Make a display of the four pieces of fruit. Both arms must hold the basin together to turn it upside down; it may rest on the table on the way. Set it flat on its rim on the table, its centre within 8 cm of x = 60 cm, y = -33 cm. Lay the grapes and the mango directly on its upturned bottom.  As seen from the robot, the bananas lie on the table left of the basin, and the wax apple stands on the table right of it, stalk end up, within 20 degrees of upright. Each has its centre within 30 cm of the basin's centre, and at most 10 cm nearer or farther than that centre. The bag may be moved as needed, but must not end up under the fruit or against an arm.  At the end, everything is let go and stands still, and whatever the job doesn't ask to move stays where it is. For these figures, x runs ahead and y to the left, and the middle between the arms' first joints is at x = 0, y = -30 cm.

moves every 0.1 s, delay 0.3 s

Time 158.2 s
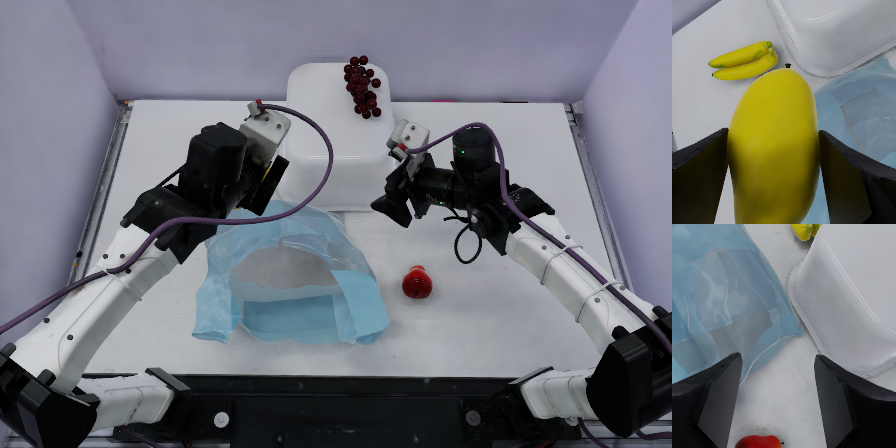C559 R515681375421541545547495588057 L461671381519551584586532461061

R518520490474518487500 L513488545510512504490
R518519489475518487506 L517490545510512504490
R518519488475518487500 L519490545510512504490
R518518488475518487505 L521491544511512504490
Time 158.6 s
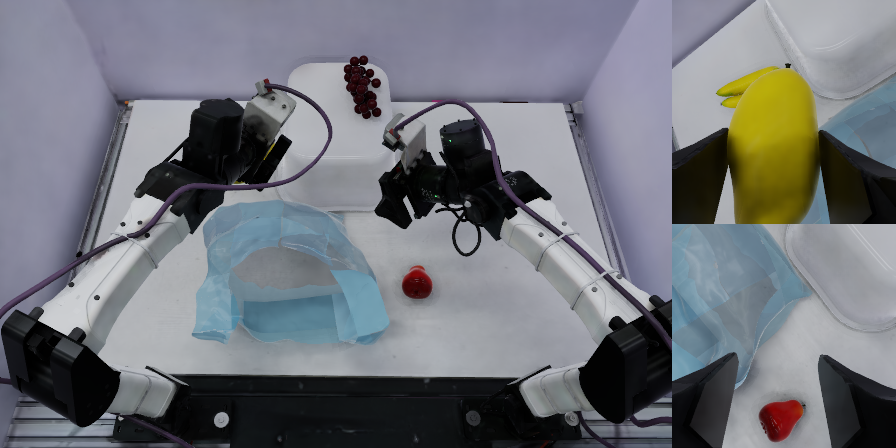C559 R518685375432558545560507580063 L462672394524549584582536455061

R518518487475518487500 L521491544511511504490
R519518487476518487505 L522491544511511504490
R519518485476518487500 L522491544511511504490
R519517485476518487506 L523493543511510504490
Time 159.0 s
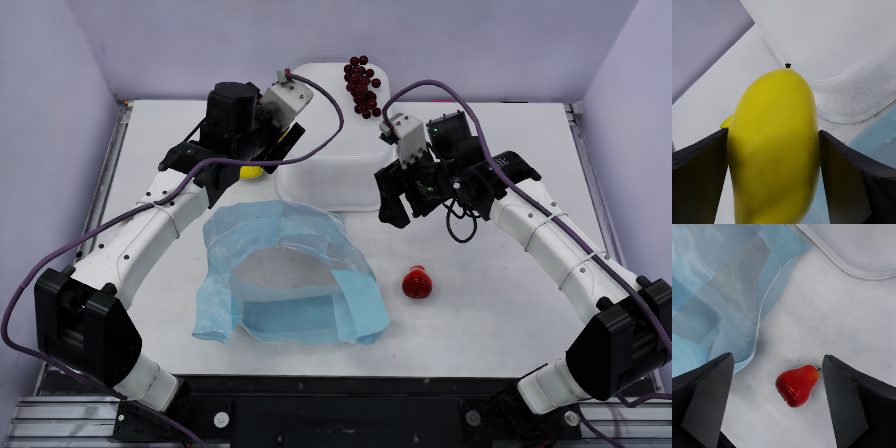C559 R522690374446574540572516568069 L468676406530549582575542448061

R518517485476518487500 L523495541510509504490
R519518485476518487506 L524498538509506502490
R520519484475518486500 L527499536508505501490
R521519484475518486505 L529501533507503499490
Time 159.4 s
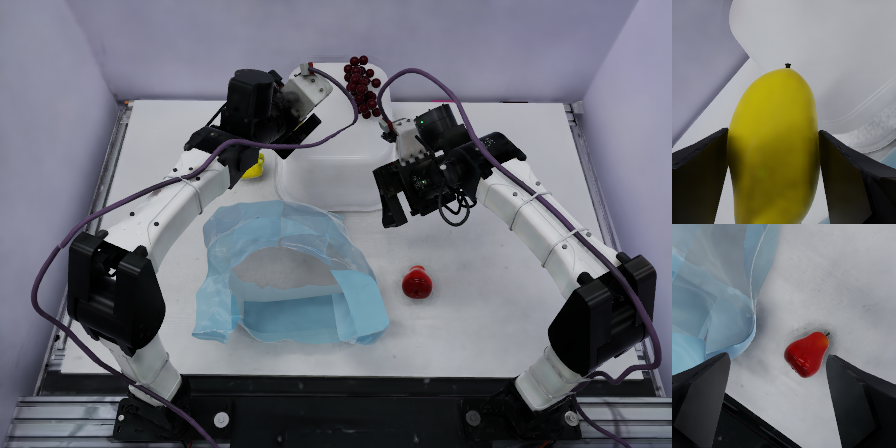C559 R525695372459586531583520552075 L474679418535547581568547444061

R522519485476518486500 L532501532507503499490
R523521484476518486500 L534502531506502499490
R524521484476518486500 L534503530506502499490
R523523485476518486500 L523497523506500499490
